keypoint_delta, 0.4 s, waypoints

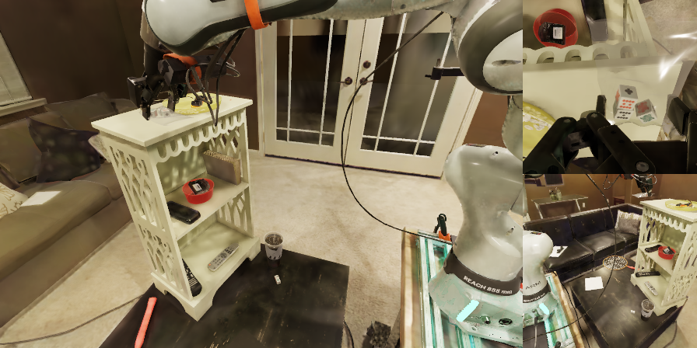R -248 174 594, -38 88 27, -62 -2 -79, 62. Camera 963, -2 51 86, 100 3 0

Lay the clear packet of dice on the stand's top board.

R445509538472497472524501533
